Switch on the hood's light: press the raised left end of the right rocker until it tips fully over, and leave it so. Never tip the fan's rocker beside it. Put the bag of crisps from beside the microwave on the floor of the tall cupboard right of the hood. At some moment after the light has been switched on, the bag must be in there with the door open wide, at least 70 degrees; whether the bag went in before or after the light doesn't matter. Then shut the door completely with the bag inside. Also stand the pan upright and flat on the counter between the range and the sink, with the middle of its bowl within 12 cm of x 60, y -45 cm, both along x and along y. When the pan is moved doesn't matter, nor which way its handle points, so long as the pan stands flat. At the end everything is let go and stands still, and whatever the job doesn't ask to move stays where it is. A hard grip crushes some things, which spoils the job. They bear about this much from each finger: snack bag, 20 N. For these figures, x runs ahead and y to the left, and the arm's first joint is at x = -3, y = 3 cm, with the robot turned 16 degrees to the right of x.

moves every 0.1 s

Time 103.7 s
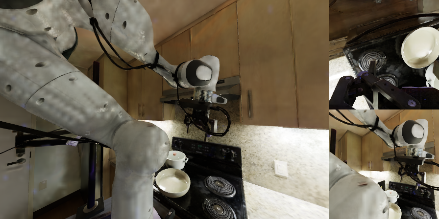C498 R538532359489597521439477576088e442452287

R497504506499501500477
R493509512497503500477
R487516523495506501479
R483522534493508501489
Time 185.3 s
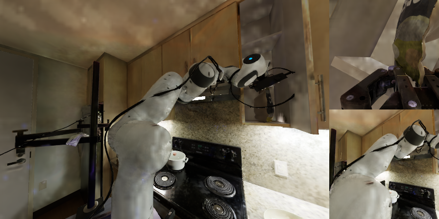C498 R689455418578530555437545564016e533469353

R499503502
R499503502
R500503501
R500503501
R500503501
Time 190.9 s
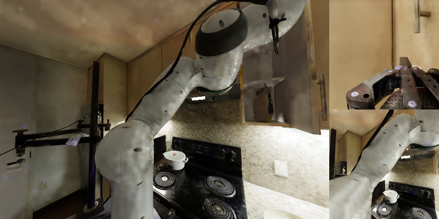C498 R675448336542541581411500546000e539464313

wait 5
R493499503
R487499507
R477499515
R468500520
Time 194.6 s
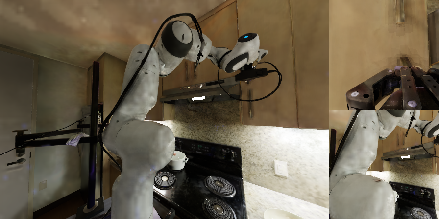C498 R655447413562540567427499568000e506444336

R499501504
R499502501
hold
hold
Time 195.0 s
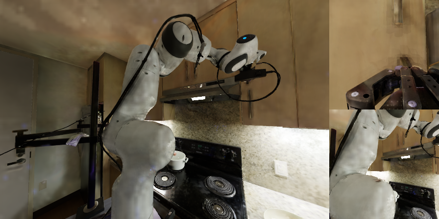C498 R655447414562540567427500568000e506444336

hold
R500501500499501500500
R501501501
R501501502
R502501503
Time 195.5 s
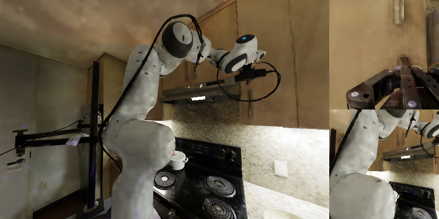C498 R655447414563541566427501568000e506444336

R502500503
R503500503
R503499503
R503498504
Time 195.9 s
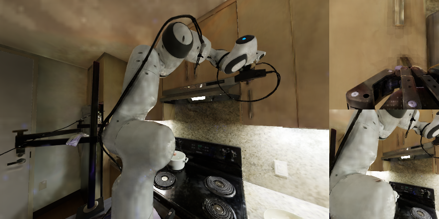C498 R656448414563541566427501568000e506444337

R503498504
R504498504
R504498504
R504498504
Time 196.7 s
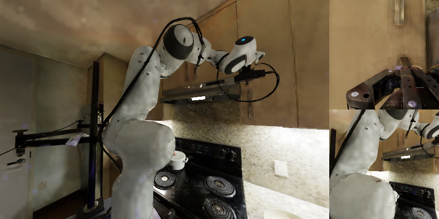C498 R656448416563541566427501569000e507445338

R504498503
R504498503
R504498503
R504498503
R504498503
R504498503
R504498503
R504498503
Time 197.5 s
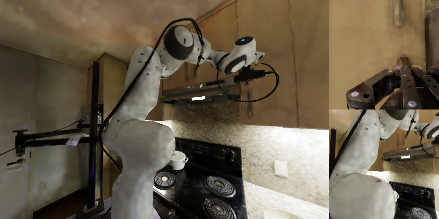C498 R657448416563541566427501569000e507445338

R500500500500500500500
hold
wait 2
R494498495500499500540
R489496489500499500540
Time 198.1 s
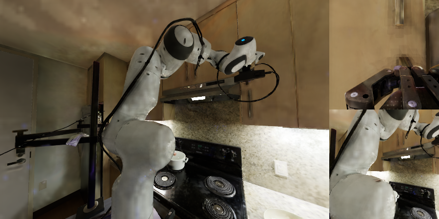C498 R657448416563541566428501569006e507444338

R478493480500498500538
R468491471500497500529
R450483468501492501520
R435475469501487502512
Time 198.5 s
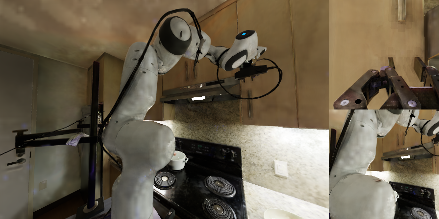C498 R652443410563540566427502568038e503442332

R428473477501483502500
R427474483501482503500
R438483489500484502500
R450491493500487502500
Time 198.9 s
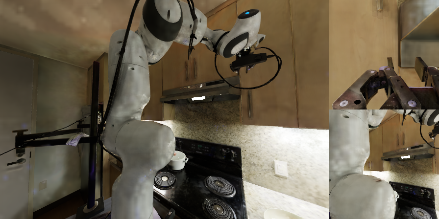C498 R637432404554540574419501558040e494438321

R466500497499491502500
R477506499499493502500
R484508500499495501500
R487508501499496501500
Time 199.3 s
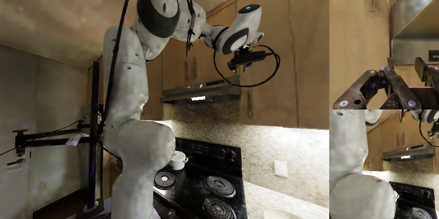C498 R633432404551540576417500555040e492438318

R487507500499496501500
R487505500500496501500
R488504499500497500500
R491502498
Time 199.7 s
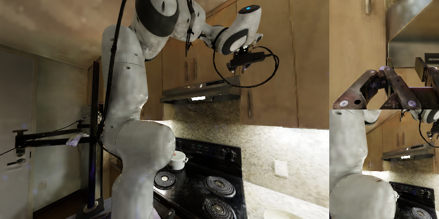C498 R631433404549541577415500553040e491438317

R494500498
R497500499
hold
R502500501
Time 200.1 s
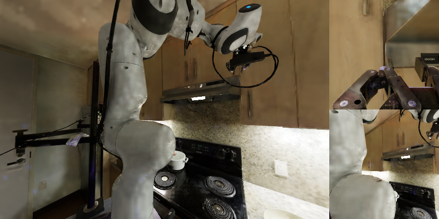C498 R629433404548541578415500552040e490437316

R503500501
R503500501
R503500501
R503500501
R503500501
R503500501
R503500501
R503499501
R503499500
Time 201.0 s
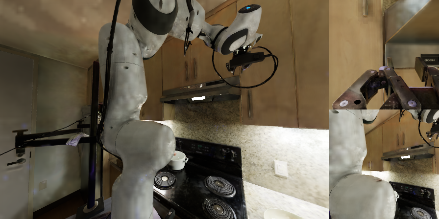C498 R629434404548541578415500552040e490437316

R503498500
R502497500
R502497500
R502498500
R502499500
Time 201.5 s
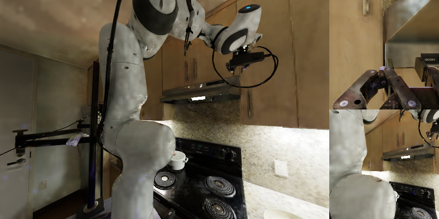C498 R629433404548541578415500552040e490437316

R502499499
hold
hold
hold
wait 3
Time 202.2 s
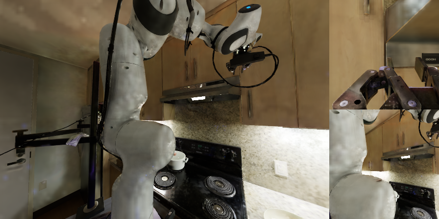C498 R629433404548541578415501552040e490437316

hold
hold
hold
hold
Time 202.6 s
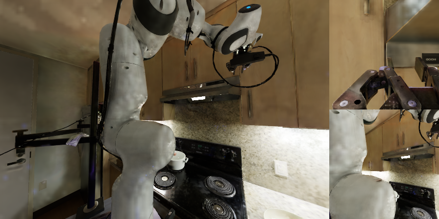C498 R629433404548541578415501553040e490437316

hold
hold
hold
hold
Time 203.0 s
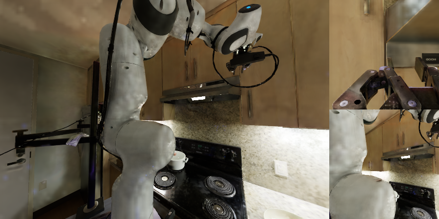C498 R629433404548541578415501553040e490437316

hold
hold
hold
hold
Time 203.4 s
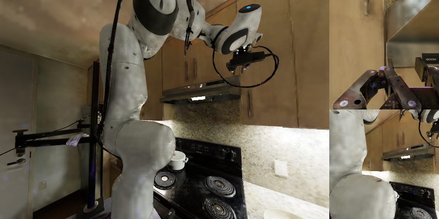C498 R629433404548541578415500553040e490437316

done
